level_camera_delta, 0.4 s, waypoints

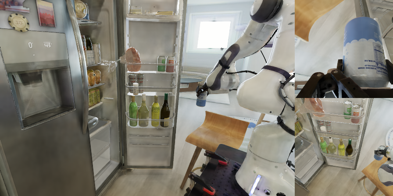R 402 326 1103, -13 79 60, -98 -1 -21, 67. Camera 1266, 1 31 95, 100 -2 0

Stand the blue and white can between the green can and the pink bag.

R365376481502506500460
